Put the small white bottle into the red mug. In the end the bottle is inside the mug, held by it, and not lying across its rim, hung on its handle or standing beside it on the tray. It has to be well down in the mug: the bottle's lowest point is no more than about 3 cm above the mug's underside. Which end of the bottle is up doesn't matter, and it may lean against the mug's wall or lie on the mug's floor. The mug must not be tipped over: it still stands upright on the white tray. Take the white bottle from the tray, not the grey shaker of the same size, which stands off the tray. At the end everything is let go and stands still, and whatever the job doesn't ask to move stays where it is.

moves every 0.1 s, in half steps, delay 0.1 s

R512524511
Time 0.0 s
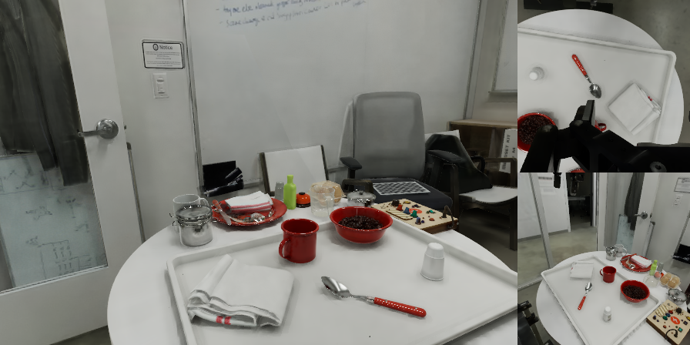C515 R553471364492598481415483450085e624396275

R523548522504500499500
R541586540506500498500
R558614554509498495500
R571636564509498495500
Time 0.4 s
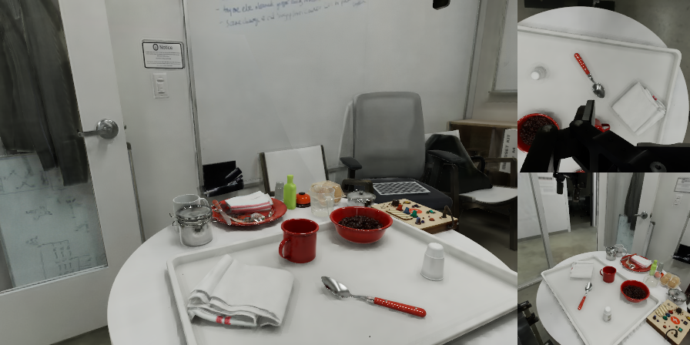C515 R555478366492598482415484450085e623396277

R578648567511498495500
R578656567511496495500
R576658565511496495500
R573658562511496495500
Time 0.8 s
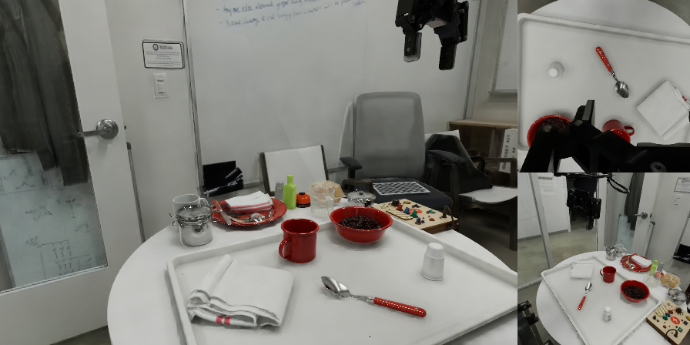C515 R565500376494599487414488450085e621396283

R571660563513496494500
R568662561513496494500
R565662558512496492500
R560666555510496493500
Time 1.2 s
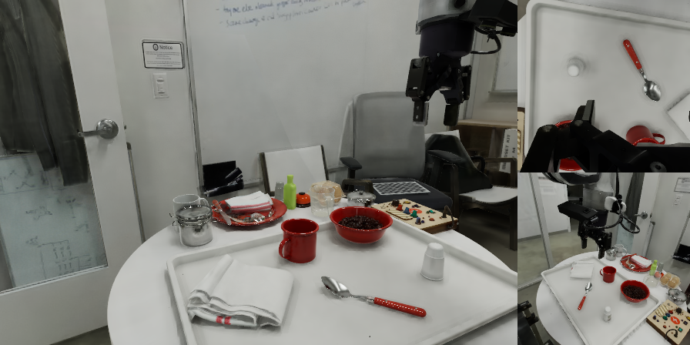C515 R575524384496600492414492449085e616397295

R558668554510496493500
R553672553510494493500
R550676550510494493500
R542668544507496496500
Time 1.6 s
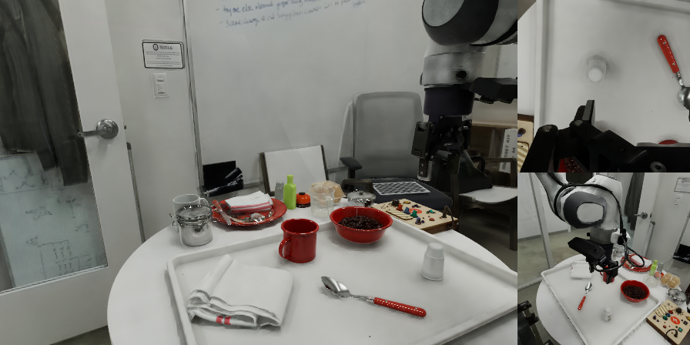C515 R582548390499600498414498449085e609403312

R535658542
R524632539
R513612536
R500572529
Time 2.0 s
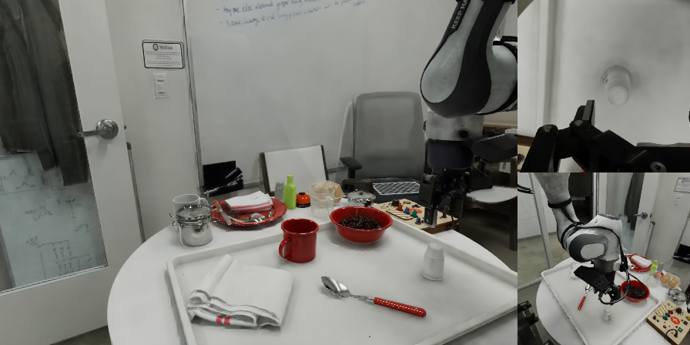C515 R589571394501600499415501448085e603413328

R494538523
R493512519
R492498517
R496496514
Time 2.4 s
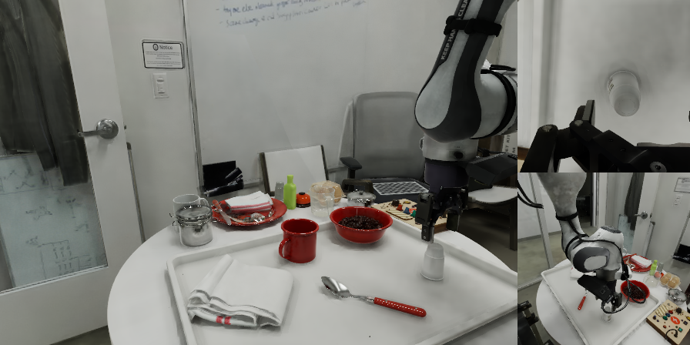C515 R589578395502600499415501448085e602419335

R497496509
R500498506
R501498504
hold
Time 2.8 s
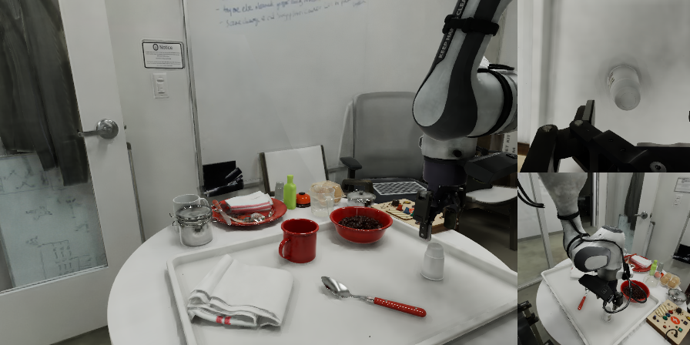C515 R589578397500600500415500447085e602419335

hold
hold
hold
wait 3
R501520510500500500476
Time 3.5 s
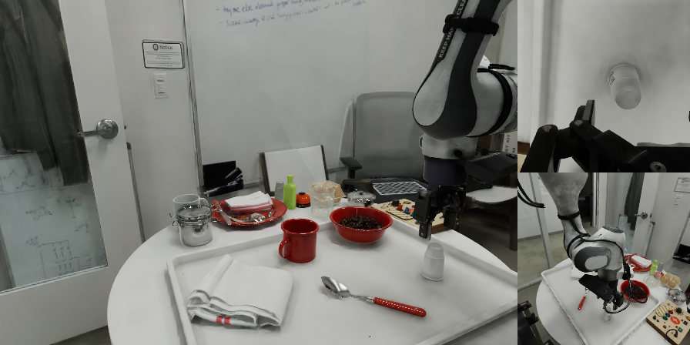C515 R588578397500600500415500447085e602420336

R502538522500500500476
R503558524500500500478
R504572522500500500489
R505568509
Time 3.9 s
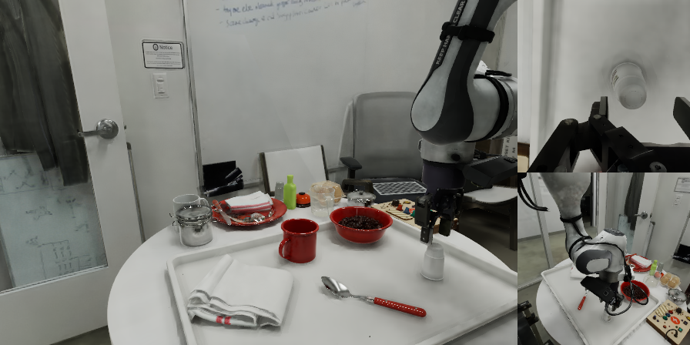C515 R589581399500600500415500447061e602422338

R505556496
R503536495
R499520498
R499508502
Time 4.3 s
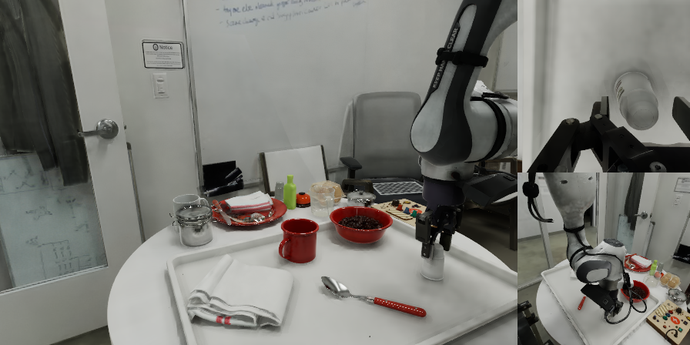C515 R590589398500600500415500447060e601427343

R497504505
R499504504
R499504502
R501504502
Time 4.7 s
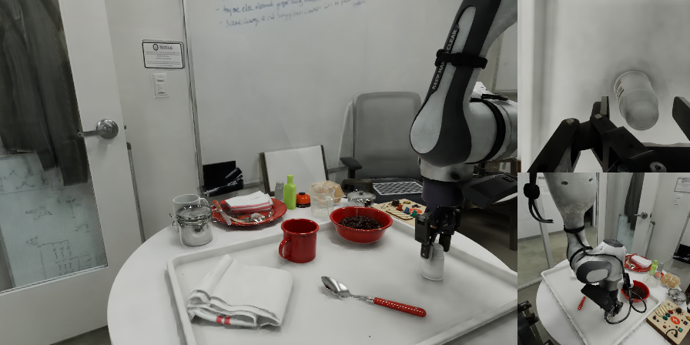C515 R589589398500600500415500447060e601428343

R501504502
hold
hold
hold
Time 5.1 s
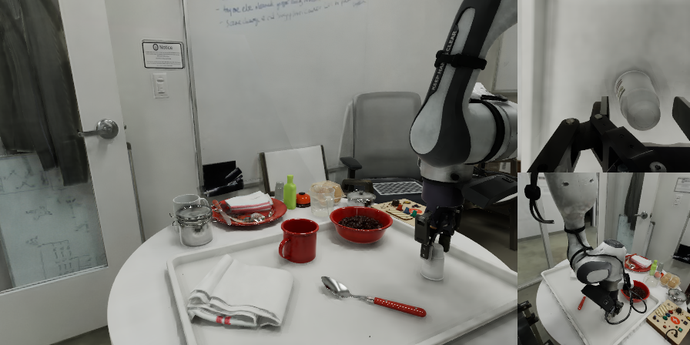C515 R590589399500600500415500447060e602428343

hold
hold
hold
R499498498500500500460
R499498498500500500460
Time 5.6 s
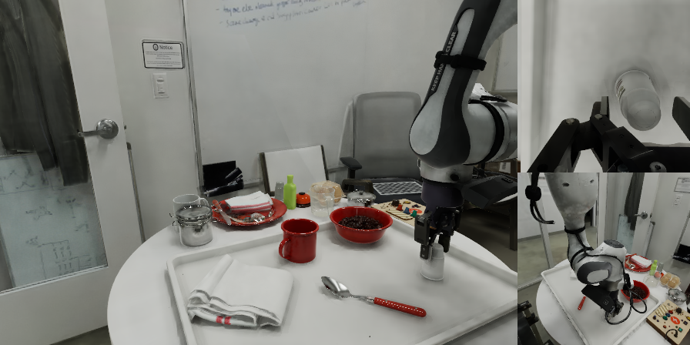C515 R589590399500600500415500447059e601428343

R499498498500500500460
R501500498500500500460
R501498498499500498464
R501498498499500498465
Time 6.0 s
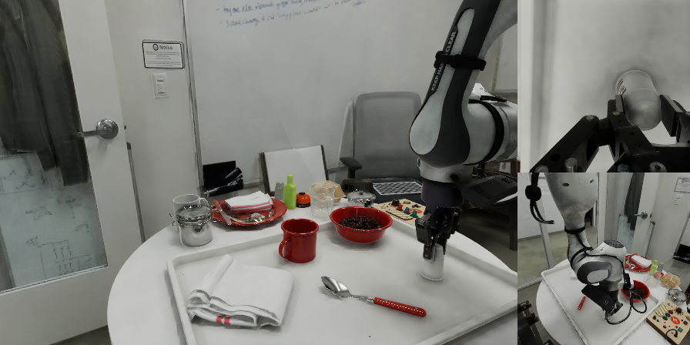C515 R589589399500600500415500447035e601428343

R498480499499500498465
R496460499499500498465
R479430506
R463402509
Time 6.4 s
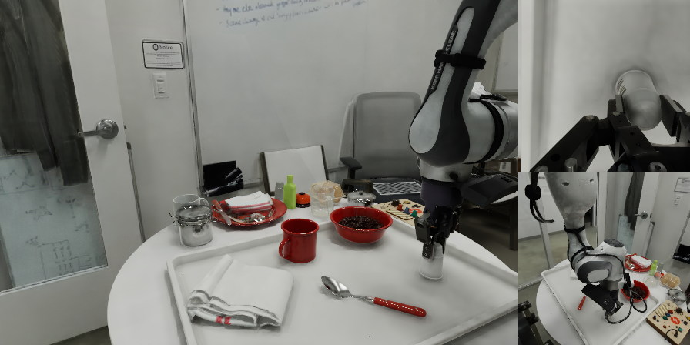C515 R589588399499600501415500447035e601427342

R430384517
R402378523
R374390531
R361410537
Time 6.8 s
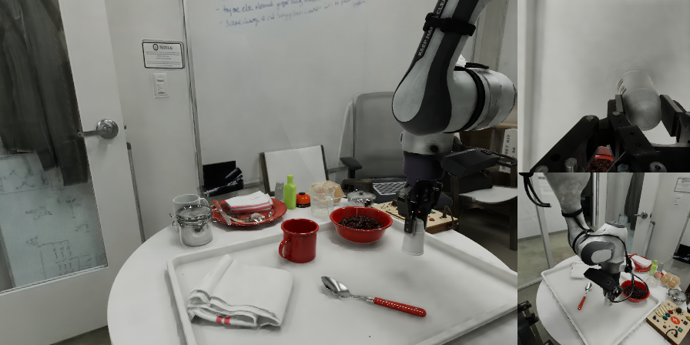C515 R577574403498600501416499446035e599421335

R355436545496504495490
R357456553498504494490
R357476559498502492490
R355494566497502490490
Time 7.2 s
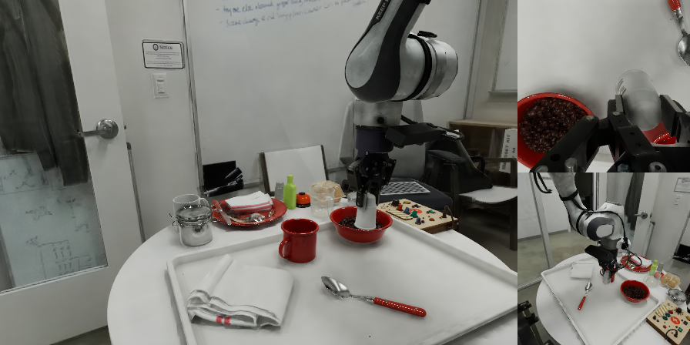C515 R553563409496600501416497446035e592420331

R361510566499502490490
R365520567499504490490
R384528559499504490490
R401528554499504490490
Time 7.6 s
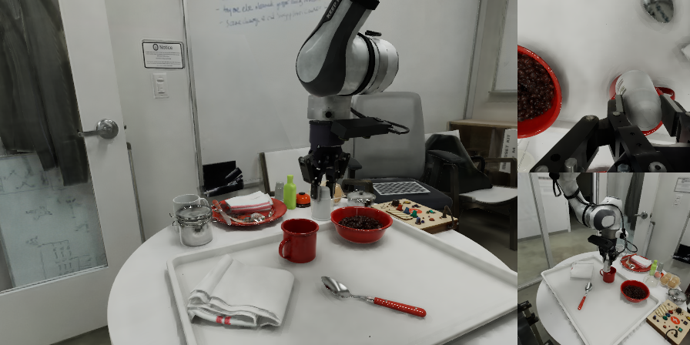C515 R530561416495600500416496446035e583427334

R440524543501502489490
R472516531501502489490
R496510520501502489490
R506504513501504489490
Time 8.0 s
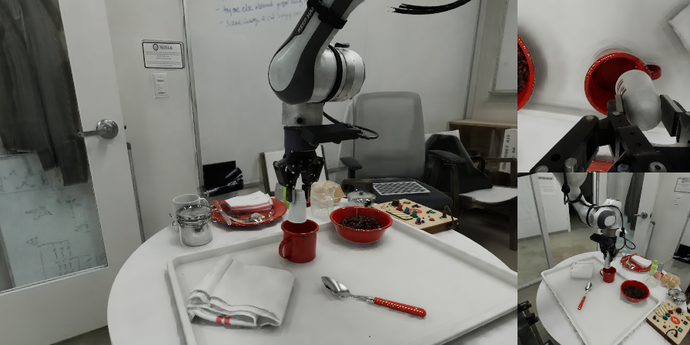C515 R520564420496600500416496446035e578436337

R509500510501504489490
R511500507501502489490
R510500505502502491490
R507502504
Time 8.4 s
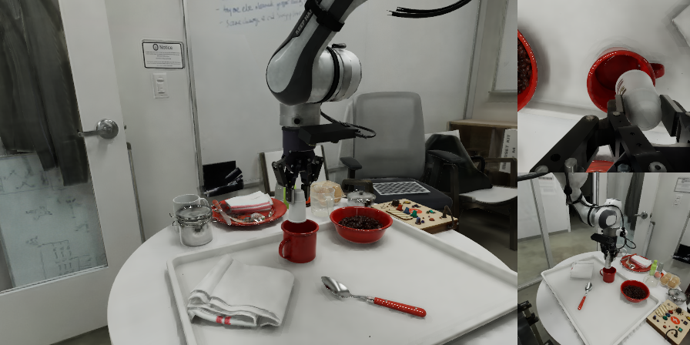C515 R520564421498600500415498447035e577437337

R504502501
R500502500
hold
hold
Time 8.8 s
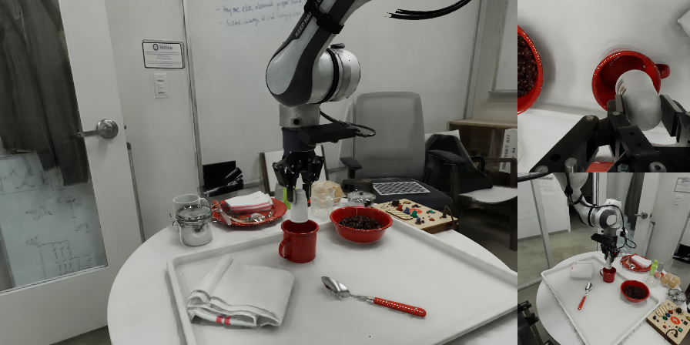C515 R521564422500600500415500447035e577437337

hold
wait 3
R502502508
R505506515
R505510515
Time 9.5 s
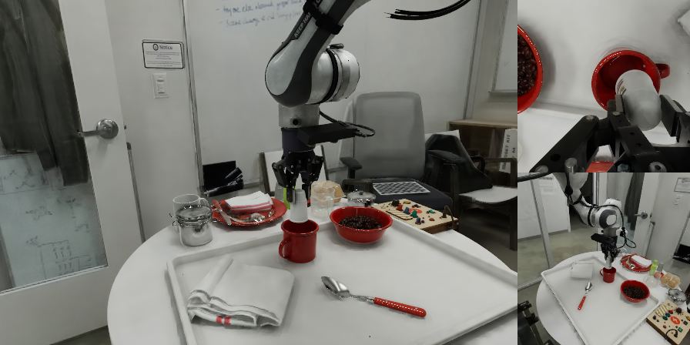C515 R521564422501600500415501447035e577438337

R503516512
R498536513
R492554515
R492576515
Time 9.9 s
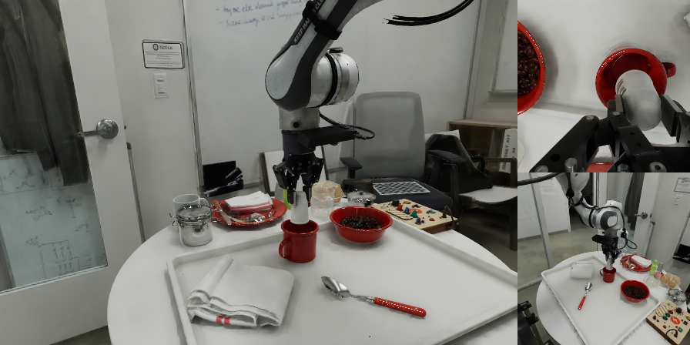C515 R521567424502600500415502448035e576440338

R492594515
R491600513
R490598515502500506490
R493578511502500508490
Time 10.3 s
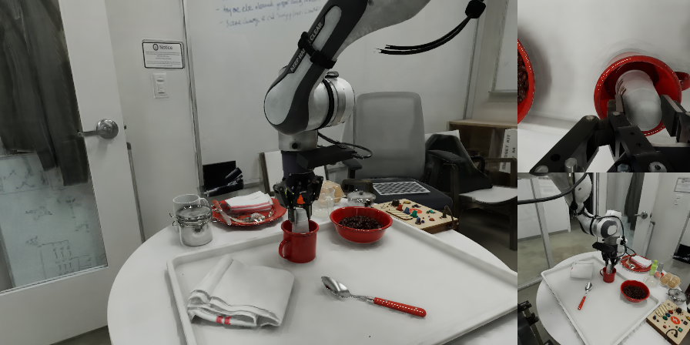C515 R522579423504600499415502447035e574448341

R495556506502500508490
R493530504503500510490
R491512505503500510490
R489502505503500510490
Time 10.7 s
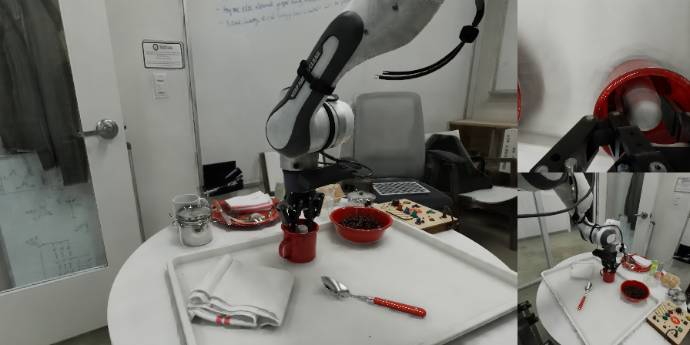C515 R523588423504600499415503447035e573454343

R489500505500500508490
R490500503500500508490
R490500503500500508490
R492500502500500508490
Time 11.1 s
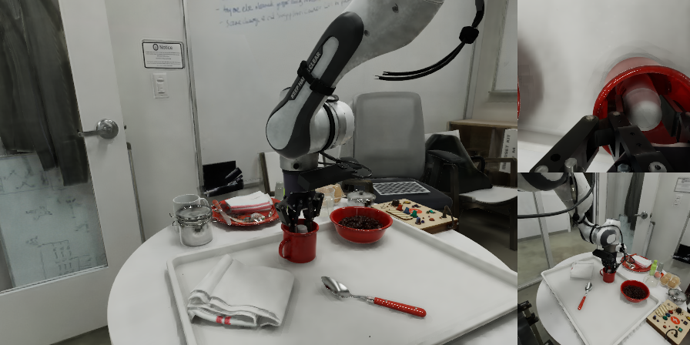C515 R522588424503600500415503447035e573454343

R494502500500500506490
R497502497
R498502494
R500502494
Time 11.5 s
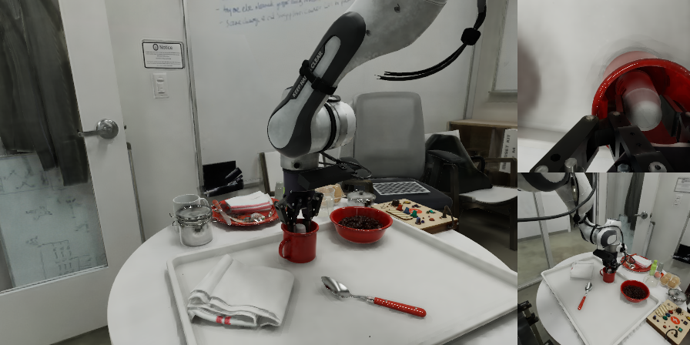C515 R521588425500600500415501447035e574454344

R500502494
hold
hold
hold
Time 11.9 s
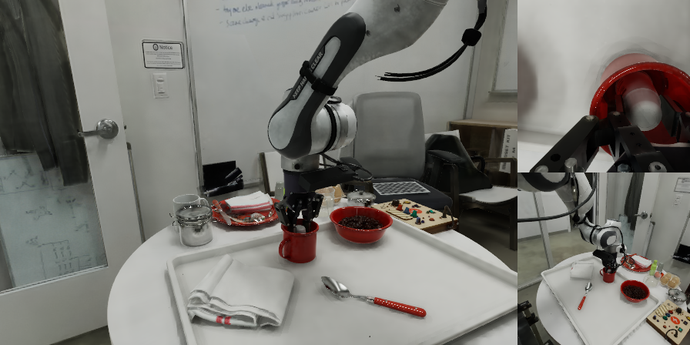C515 R521588424500600500415500447035e574454344

hold
hold
R500496500500500500514
R500496500500500500508
R500496500500500500508
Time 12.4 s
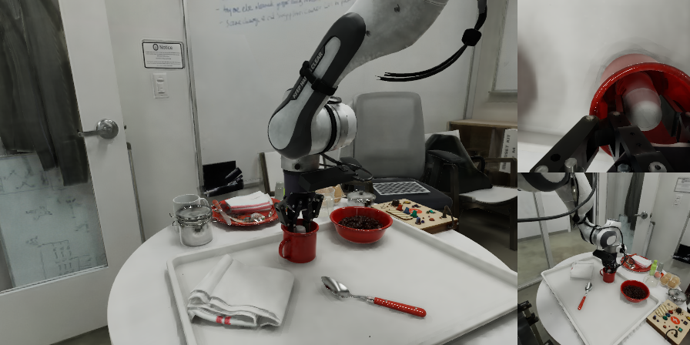C515 R521588424500600500415500447038e574454344

R500496500
R503484497
R506472492
R508448491
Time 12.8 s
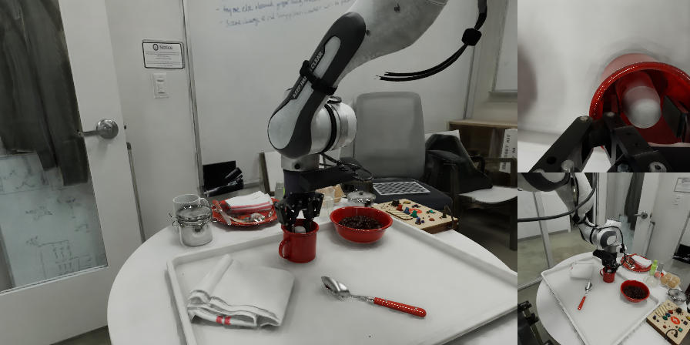C515 R521588424500600500415500447043e574453344

R508428491
R508404491
R509386489
R509382489
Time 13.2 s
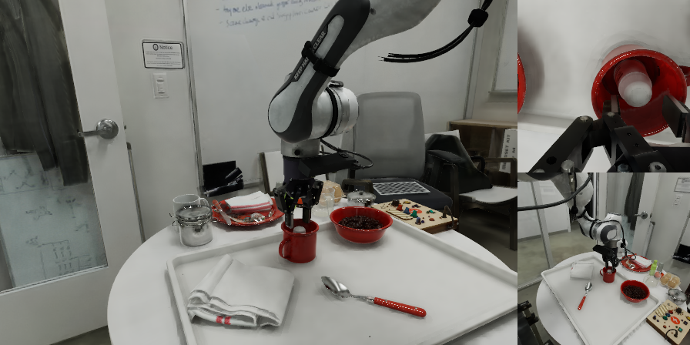C515 R520578425498600502415499447043e575447342

R509382489496500495500
R511418488496500493540
R515454487496500493540
R517486489496500493539
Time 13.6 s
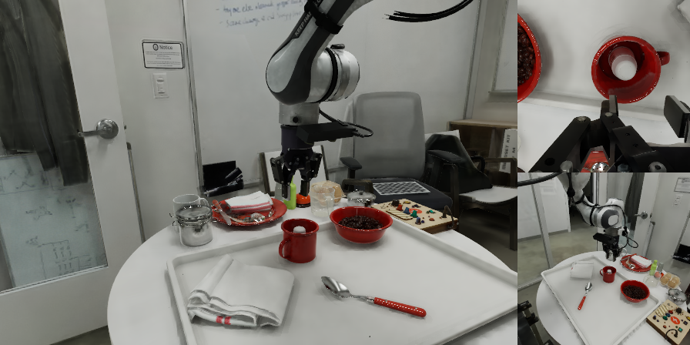C515 R519562425497600501415498447051e578438338

R518502490498500492529
R517506493498500492520
R515502495498500492510
R512498499498500494500
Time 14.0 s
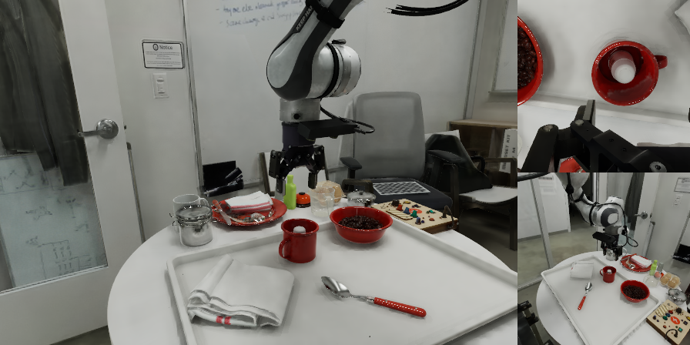C515 R520562424498600500415498447084e578437338

R507498502
R503496503
R501496504
R499496504
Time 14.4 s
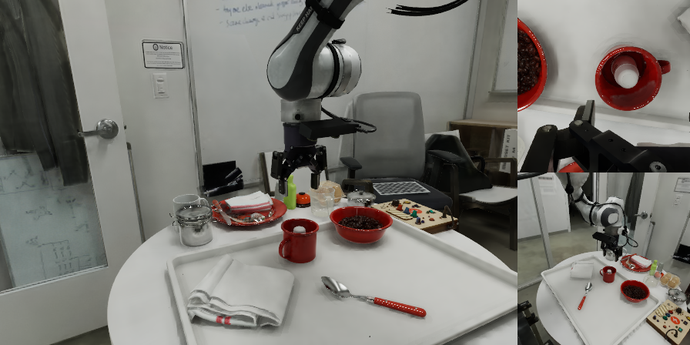C515 R521562423499600500415499447085e578437337

R499498504
hold
hold
hold
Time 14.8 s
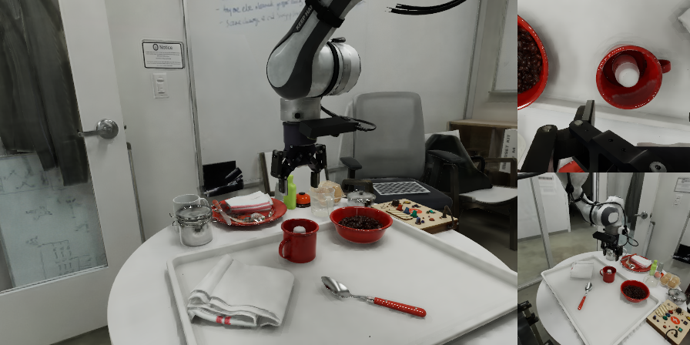C515 R521561424500600500415500447085e578437337

hold
hold
hold
hold
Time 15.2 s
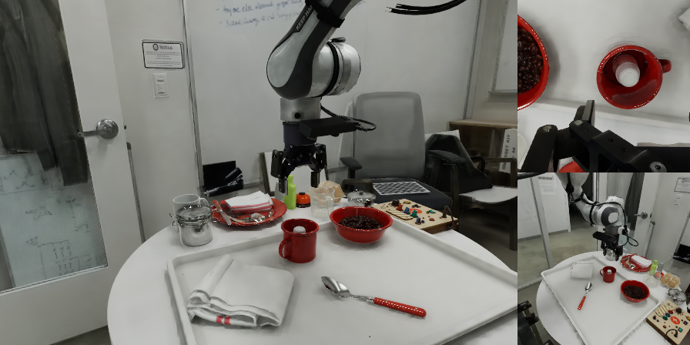C515 R521561424500600500415500447085e578437337

hold
hold
hold
hold
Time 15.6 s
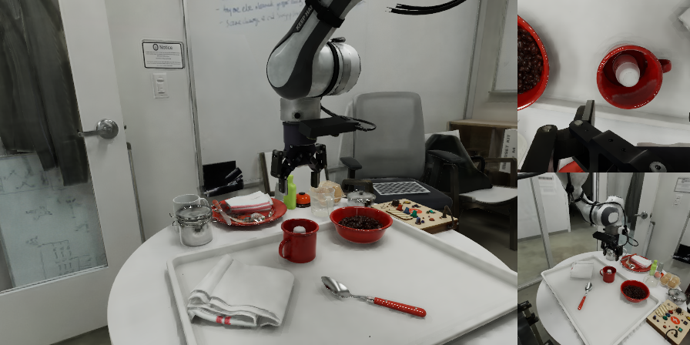C515 R521561424500600500415500447085e578437337

hold
hold
hold
hold
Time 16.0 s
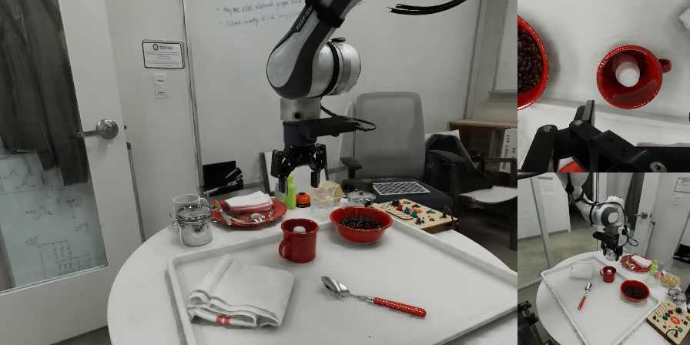C515 R521561424500600500415500447085e578437337

done
